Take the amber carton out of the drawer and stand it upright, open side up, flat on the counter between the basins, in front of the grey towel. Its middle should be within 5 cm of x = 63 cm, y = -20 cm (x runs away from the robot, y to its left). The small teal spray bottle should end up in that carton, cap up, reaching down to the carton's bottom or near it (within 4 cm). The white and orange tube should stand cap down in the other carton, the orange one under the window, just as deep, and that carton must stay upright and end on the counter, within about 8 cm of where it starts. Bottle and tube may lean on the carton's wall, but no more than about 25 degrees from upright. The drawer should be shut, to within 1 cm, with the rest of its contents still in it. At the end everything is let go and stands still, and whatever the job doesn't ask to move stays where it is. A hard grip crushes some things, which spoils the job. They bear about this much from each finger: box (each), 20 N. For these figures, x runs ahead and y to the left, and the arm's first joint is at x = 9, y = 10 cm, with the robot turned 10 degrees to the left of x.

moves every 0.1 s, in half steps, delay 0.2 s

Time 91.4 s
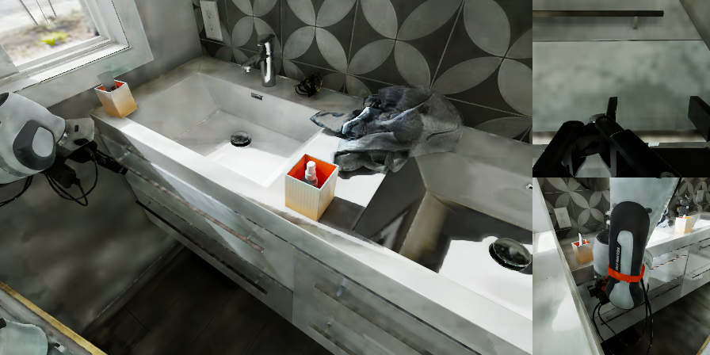C544 R376646418527589537419500559072e339503333

R457472423
R463460414498504504500
R467450410497504505500
R475458420497506505500
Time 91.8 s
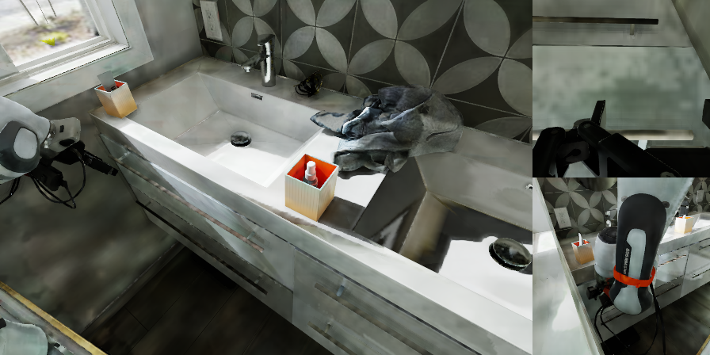C544 R371642413527588539418500557084e335500326

R477476430495506506500
R483492441493506506500
R491500454493506506500
R492502461493506506500
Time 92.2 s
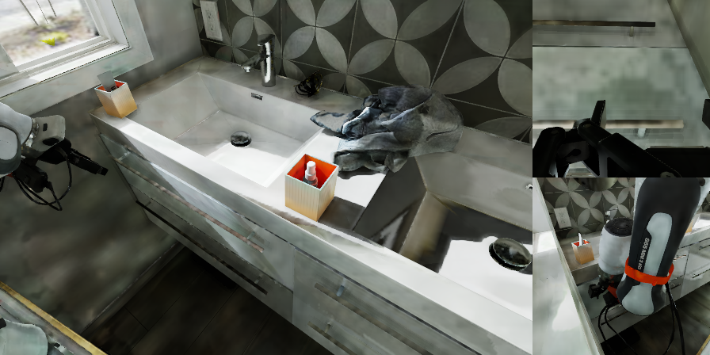C544 R369636408527588540418500557084e334496320

R491504463493504506500
R488502468496504505500
R489500477
R493498486
